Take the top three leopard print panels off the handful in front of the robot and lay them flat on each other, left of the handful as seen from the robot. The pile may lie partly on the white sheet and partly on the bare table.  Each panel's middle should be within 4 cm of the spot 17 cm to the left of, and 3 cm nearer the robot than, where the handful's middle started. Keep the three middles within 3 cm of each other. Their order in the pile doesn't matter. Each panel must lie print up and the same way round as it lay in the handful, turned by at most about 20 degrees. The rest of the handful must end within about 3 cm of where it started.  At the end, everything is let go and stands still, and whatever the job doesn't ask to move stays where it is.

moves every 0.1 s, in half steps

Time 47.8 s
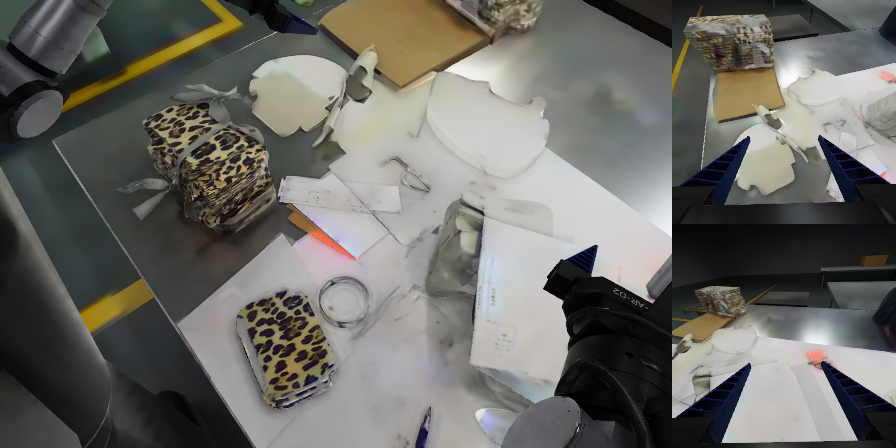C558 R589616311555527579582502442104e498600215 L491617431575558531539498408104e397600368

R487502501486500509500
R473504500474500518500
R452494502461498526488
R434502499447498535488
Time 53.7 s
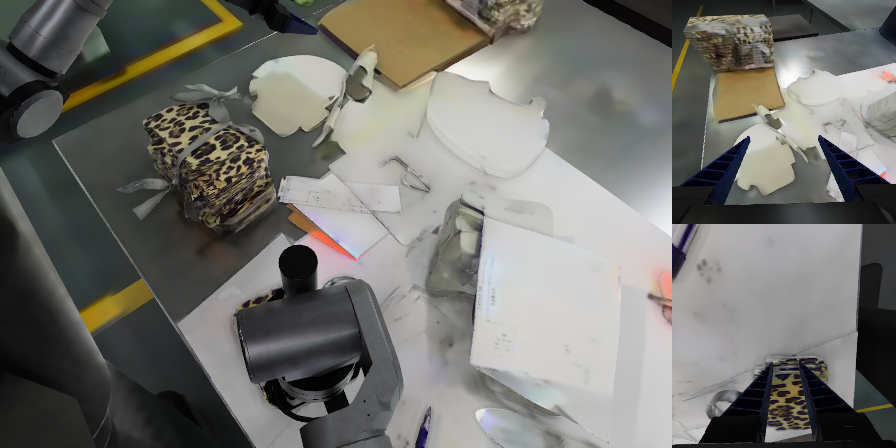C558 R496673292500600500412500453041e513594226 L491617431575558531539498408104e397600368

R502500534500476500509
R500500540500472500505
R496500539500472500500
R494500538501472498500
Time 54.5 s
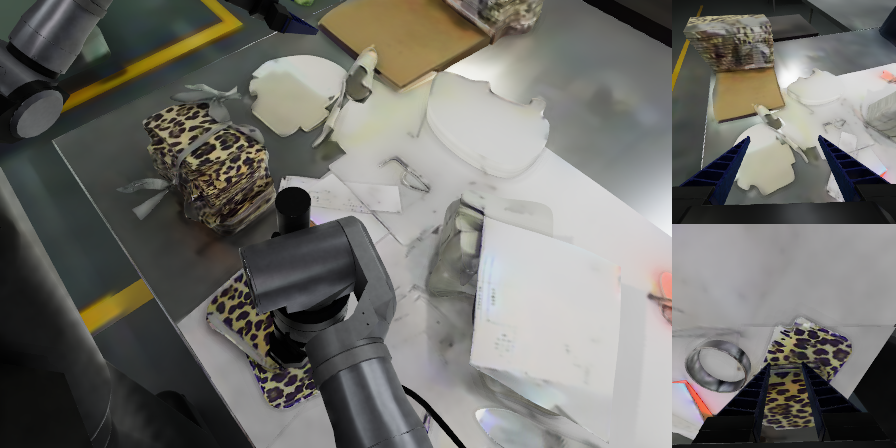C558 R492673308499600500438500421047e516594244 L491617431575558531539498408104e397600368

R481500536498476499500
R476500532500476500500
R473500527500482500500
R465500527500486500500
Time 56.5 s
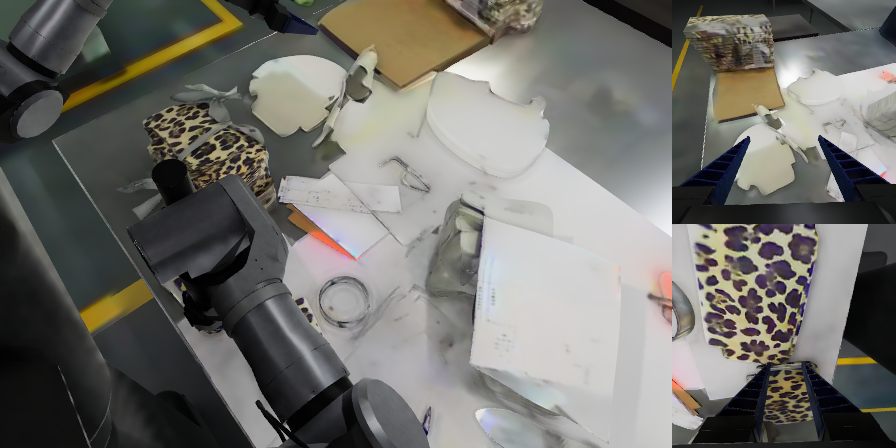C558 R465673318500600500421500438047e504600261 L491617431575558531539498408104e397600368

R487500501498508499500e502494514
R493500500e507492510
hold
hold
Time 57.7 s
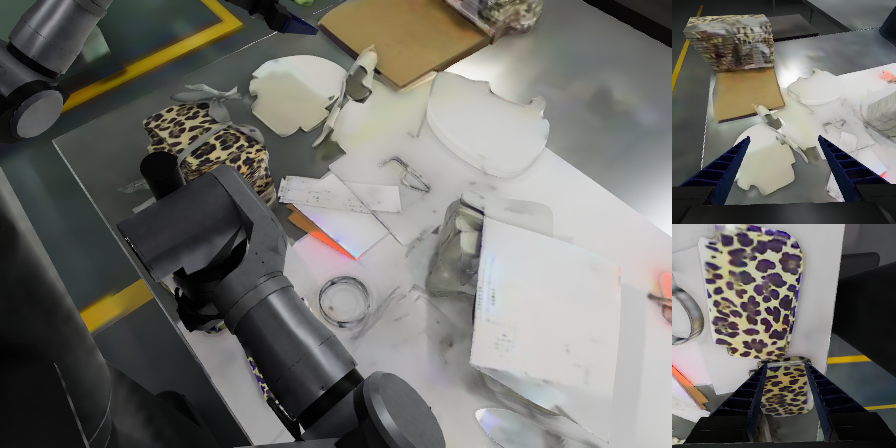C558 R466666316499600499420499441062e508597260 L491617431575558531539498408104e397600368

R547442477501502498532e559460487
R558440471501498498523
R570442462501500498527
R577442460503500500517
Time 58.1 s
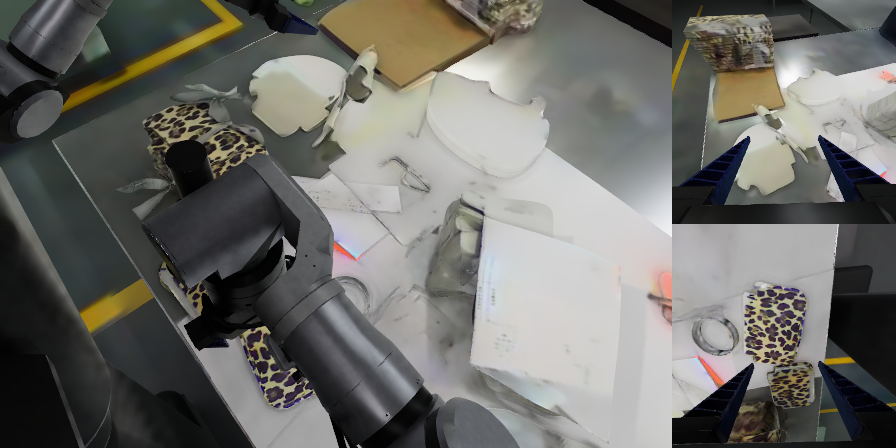C558 R479654308500600499420499440099e520588254 L491617431575558531539498408104e397600368

R575448458503500500508e563434445
R573454462e559428444
R558466471
R544474478
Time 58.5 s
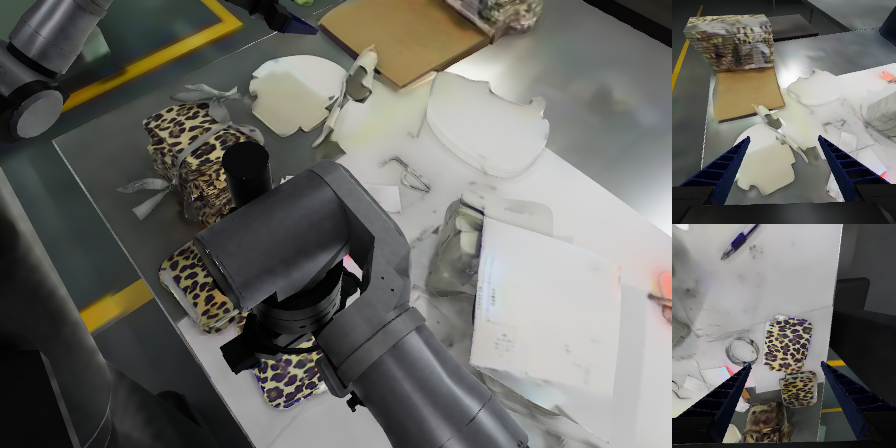C558 R492646300500600500420500440103e530577243 L491617431575558531539498408104e397600368

R522486491
R506496499e507488498
Re505492504
hold
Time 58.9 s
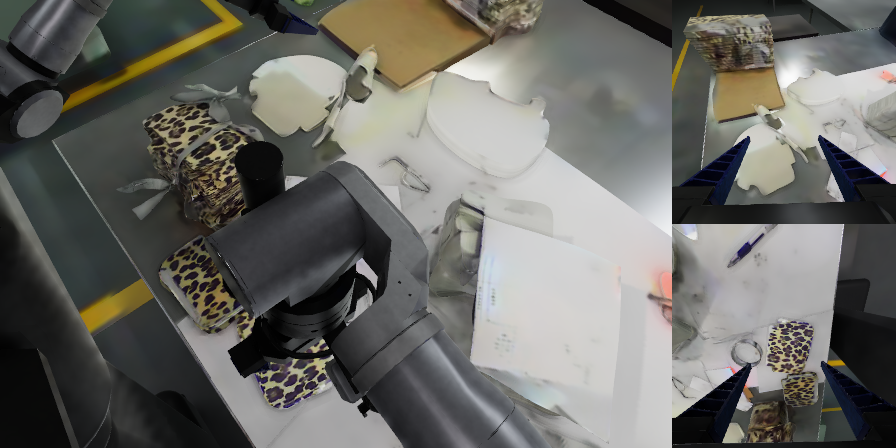C558 R494645299500600500420500441103e531574241 L491617431575558531539498408104e397600368

hold
hold
hold
hold
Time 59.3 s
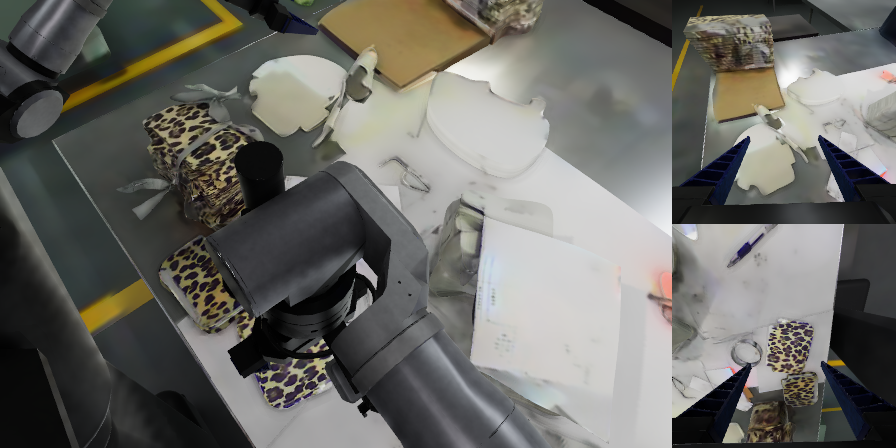C558 R494645299500600500420500441103e531574241 L491617431575558531539498408104e397600368

hold
hold
hold
hold
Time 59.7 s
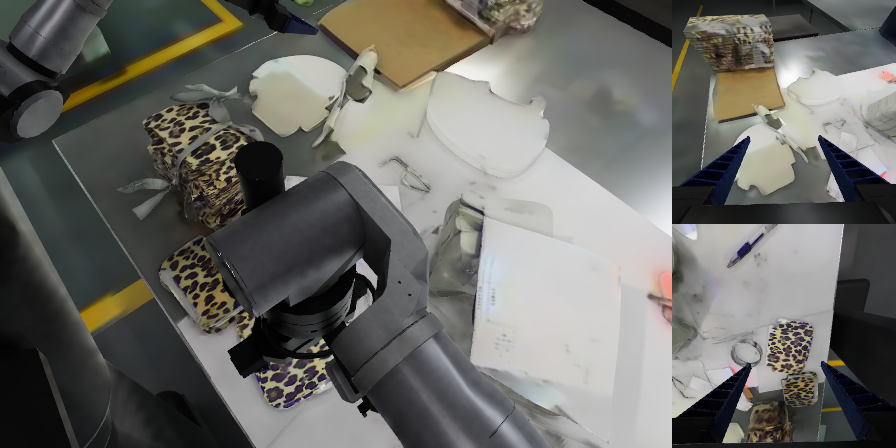C558 R494645299500600500420500441103e531574241 L491617431575558531539498408104e397600368

hold
hold
hold
hold
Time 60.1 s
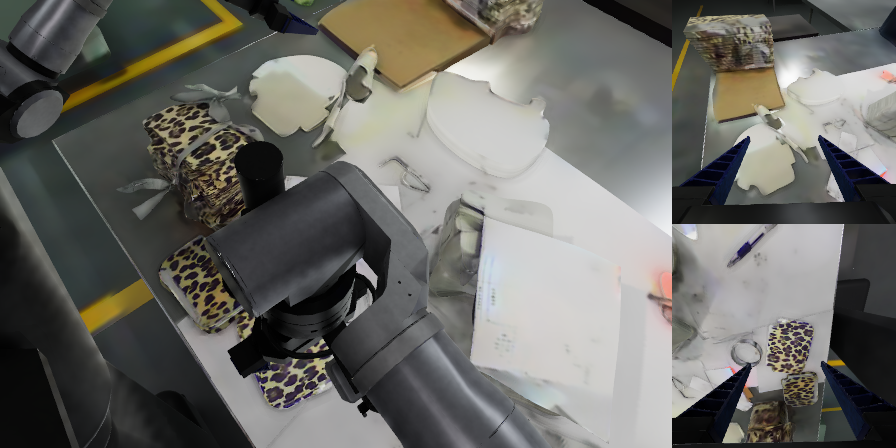C558 R494645299500600500420500441103e531574241 L491617431575558531539498408104e397600368

done
